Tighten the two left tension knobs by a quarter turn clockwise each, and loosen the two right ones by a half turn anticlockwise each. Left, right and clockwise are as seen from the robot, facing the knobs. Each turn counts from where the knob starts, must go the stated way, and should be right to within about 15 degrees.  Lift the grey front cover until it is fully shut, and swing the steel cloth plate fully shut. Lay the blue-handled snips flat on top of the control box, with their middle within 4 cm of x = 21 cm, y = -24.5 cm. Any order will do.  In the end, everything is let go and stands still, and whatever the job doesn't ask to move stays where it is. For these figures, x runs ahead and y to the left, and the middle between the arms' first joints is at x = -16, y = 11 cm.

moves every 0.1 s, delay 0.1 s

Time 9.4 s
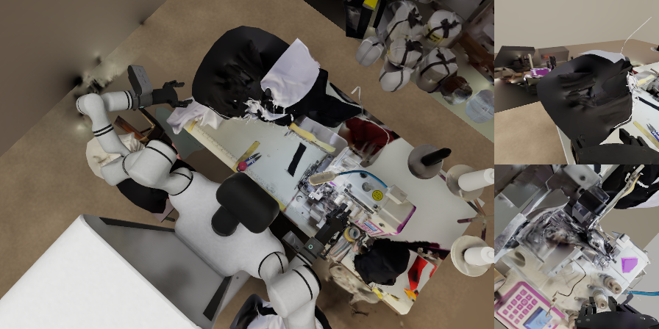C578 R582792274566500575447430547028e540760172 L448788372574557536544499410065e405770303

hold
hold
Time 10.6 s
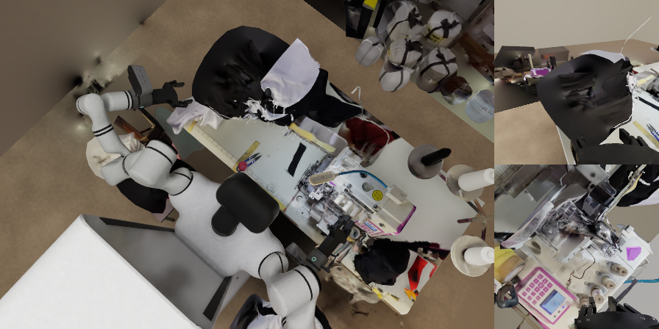C578 R584791265566500575447429547028e539754167 L448788372574557536544499410065e405770303

R503501505
R507501509
R509499511
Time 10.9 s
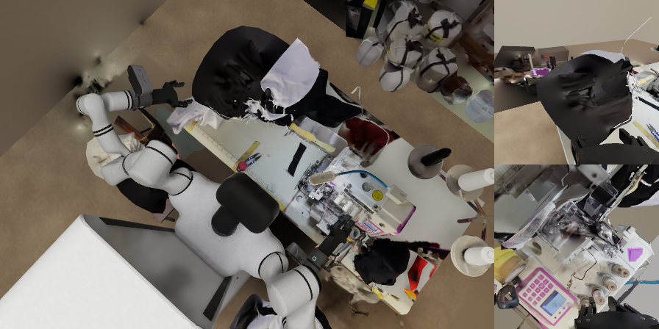C578 R586792266566501575447430547028e539754168 L448788372574557536544499410065e405770303

R508499511
R505499507501500500481
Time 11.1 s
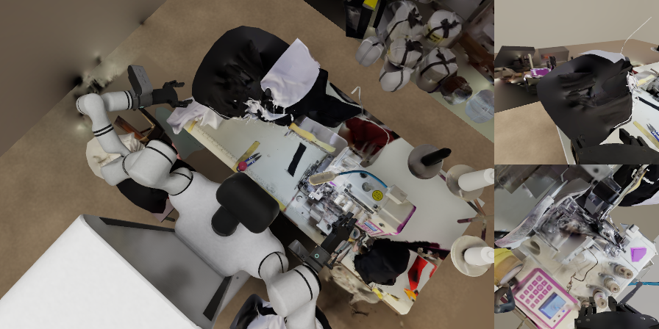C578 R588792268566500575447430547028e540755169 L448788372574557536544499410065e405770303

R501499504501500500481
R500500501500500500488
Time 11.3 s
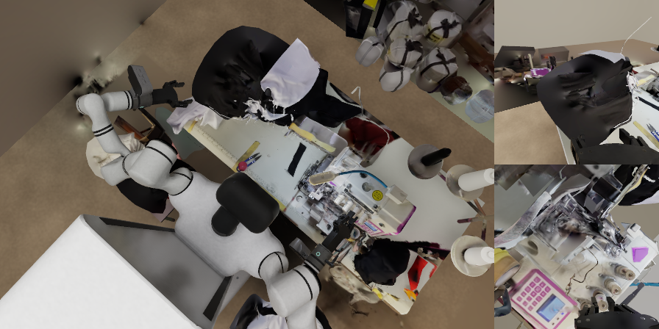C578 R588792269566500575447429547019e541755169 L448788372574557536544499410065e405770303

R501500501500500500490
R501500501500500500490
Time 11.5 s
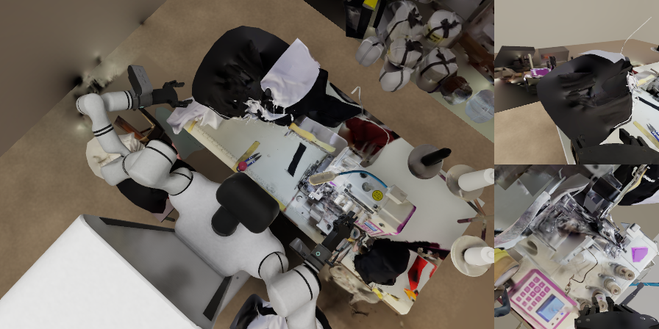C578 R588792269566500575447429547019e541756169 L448788372574557536544499410065e405770303

R500500501500500500490
R500500501485500483490
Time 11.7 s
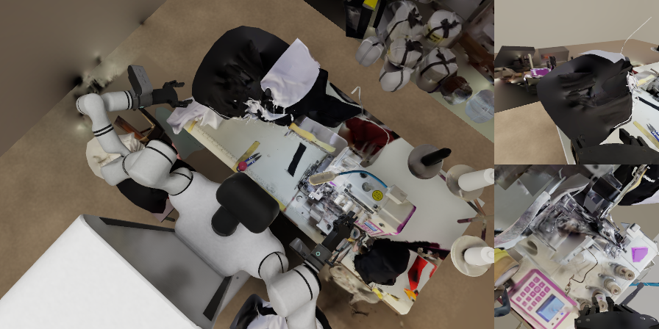C578 R588792269566500575447429547019e540756169 L448788372574557536544499410065e405770303

R501500501470500466490
R501500501467500463490
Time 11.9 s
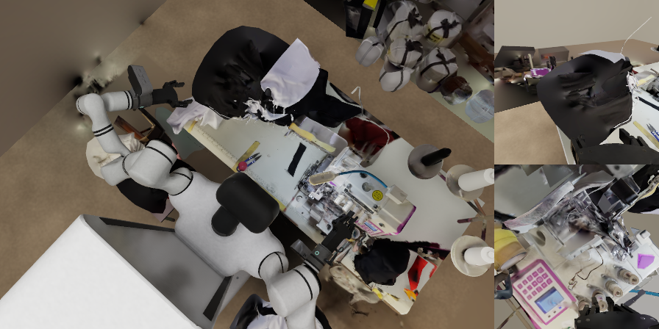C578 R588792269566500575431459560019e538755169 L448788372574557536544499410065e405770303

R500500501468501463490
R501500501468501463490
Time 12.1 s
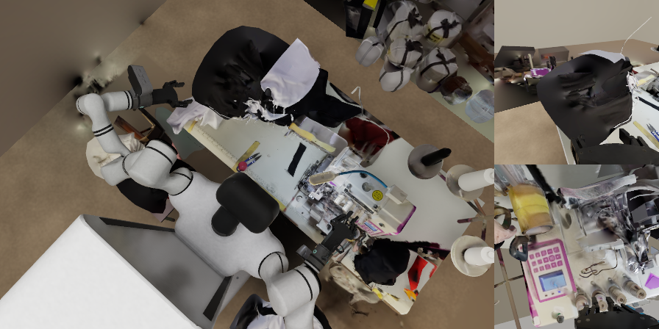C578 R588792269566500575425496566019e535756168 L448788372574557536544499410065e405770303

R501500501468500463490
R501500500467500463490
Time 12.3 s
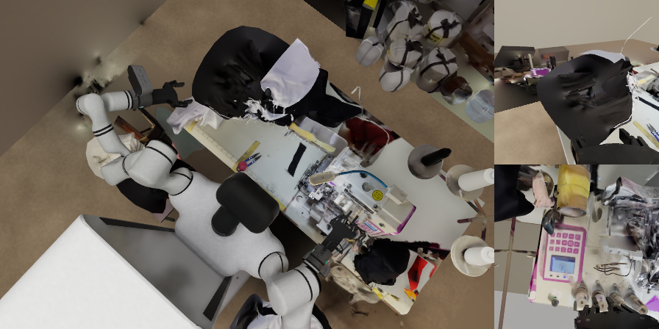C578 R588792269566500575429534562019e531756168 L448788372574557536544499410065e405770303

R501500500466501462490
R501500500467501462490
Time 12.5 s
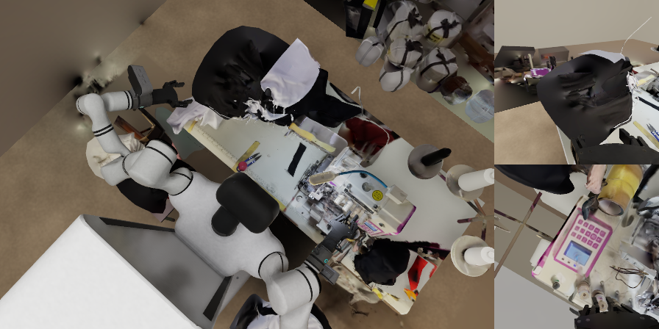C578 R588792269566500575445568548019e527756168 L448788372574557536544499410065e405770303

R501500500468500463490
R501500500467500462490
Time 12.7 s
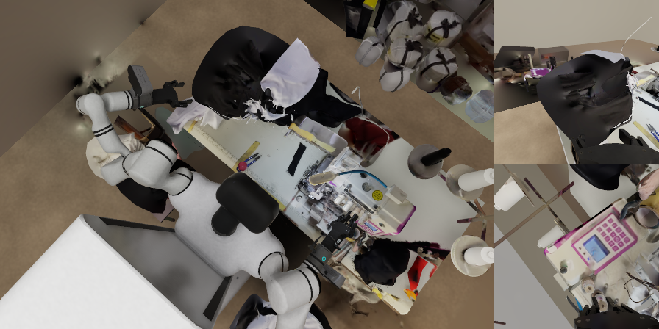C578 R588792269565500576468590528019e523756169 L448788372574557536544499410065e405770303

R501500500467501462490
R501500500467501462490
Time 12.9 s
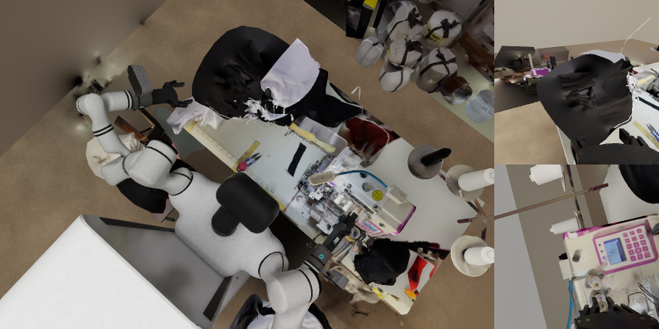C578 R588792269565500576496600503019e518757170 L448788372574557536544499410065e405770303

R501500500467501462490
R501500500467501462490
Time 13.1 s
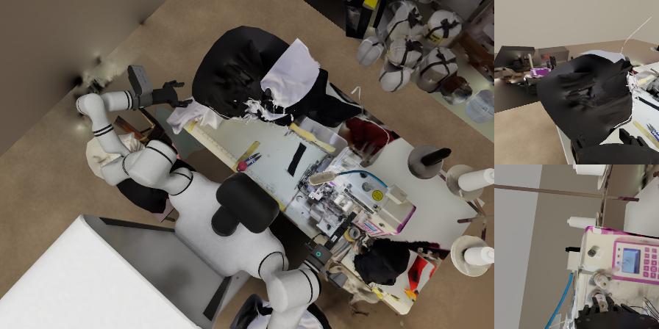C578 R588792269566500575525594478019e513757172 L448788372574557536544499410065e405770303

R501500500467501462490
R501500500482500479514
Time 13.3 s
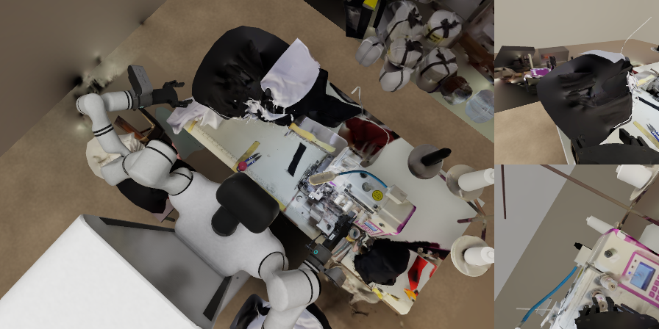C578 R588792269566500575550574456019e510758174 L448788372574557536544499410065e405770303

R501500500496500496509
R501499500500500500506
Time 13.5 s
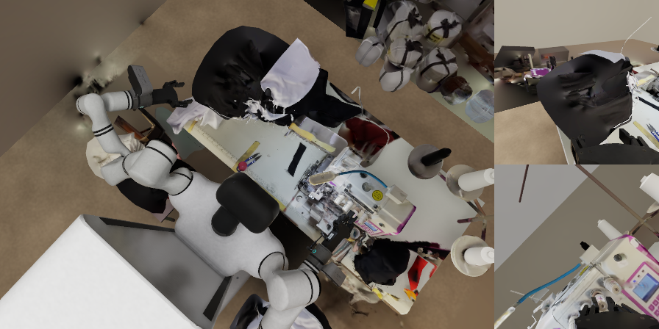C578 R588792269566500575553571453028e508758174 L448788372574557536544499410065e405770303

hold
hold
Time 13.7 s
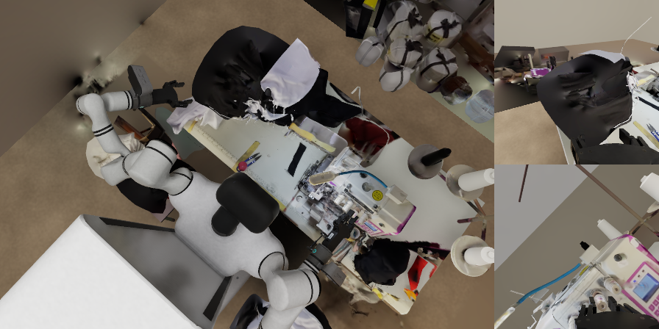C578 R588792269566500575553571453028e508758174 L448788372574557536544499410065e405770303

hold
R496500495
R491500489
R497502483
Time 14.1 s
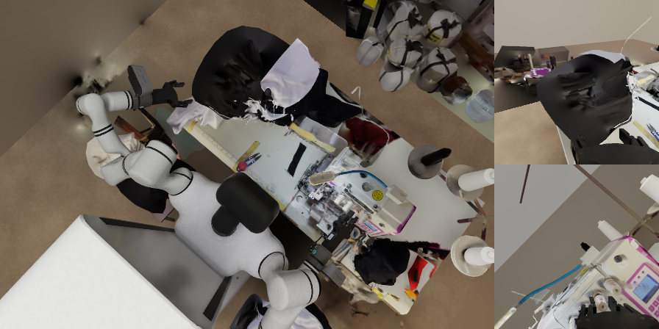C578 R586791267566500575553571454028e508757173 L448788372574557536544499410065e405770303

R506501479
R511500482
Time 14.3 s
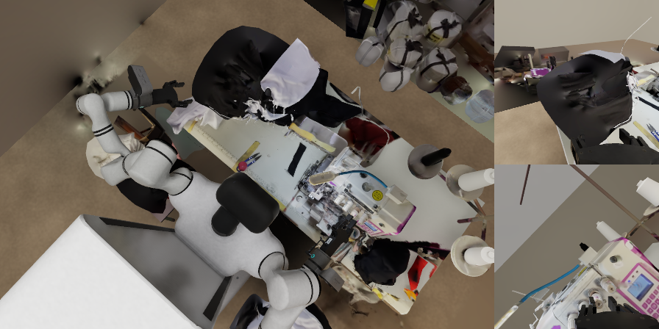C578 R587792262566500575553571454028e509755172 L448788372574557536544499410065e405770303

R512500487
R507500494
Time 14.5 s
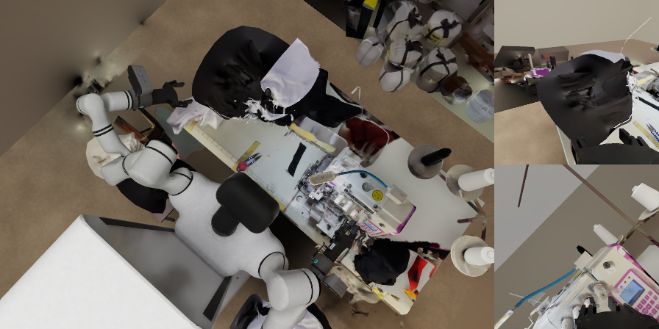C578 R590792260566500575553571454028e510754170 L448788372574557536544499410065e405770303

R502500498
hold
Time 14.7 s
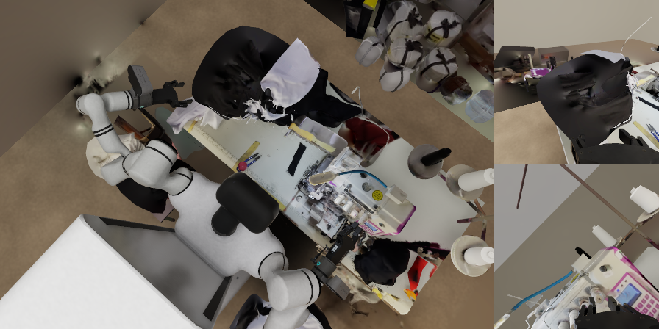C578 R590792259566500575553571453028e511754170 L448788372574557536544499410065e405770303

hold
R504500505
R508501510
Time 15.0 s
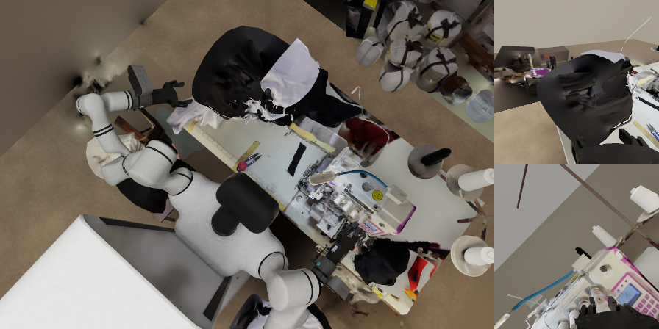C578 R591792260566500575553571453028e512754170 L448788372574557536544499410065e405770303

R509500511
R509499511
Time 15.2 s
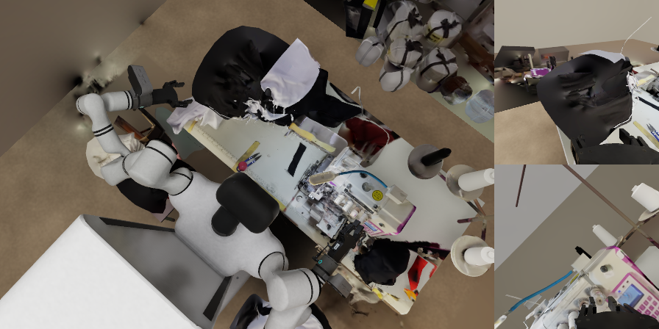C578 R593792262566500575553571453028e513756171 L448788372574557536544499410065e405770303

R505499507500501500481
R502499503500501500481
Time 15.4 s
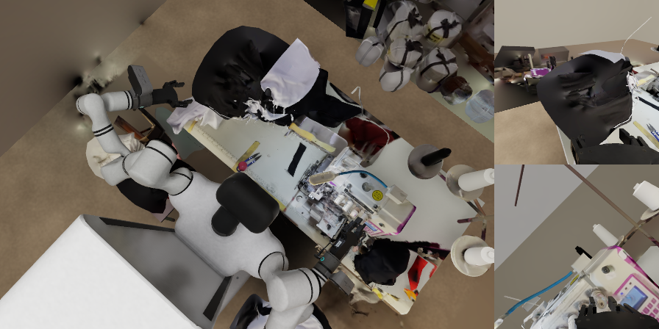C578 R594792263566500575553571453021e513757171 L448788372574557536544499410065e405770303

R500500500500500500488
R500500500500500500490
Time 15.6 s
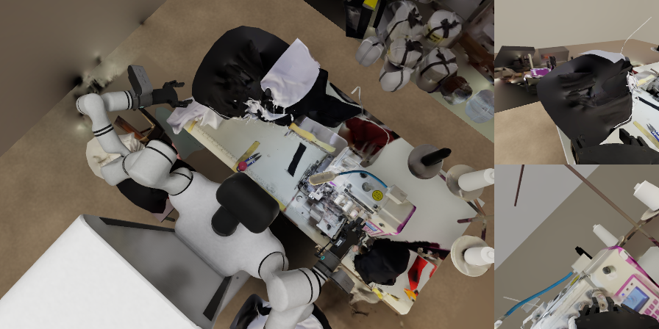C578 R594792263566500575553571453019e513757172 L448788372574557536544499410065e405770303

R500500500500500500490
R500500500500500500490
R500500500485500483490
R500500500470500466490
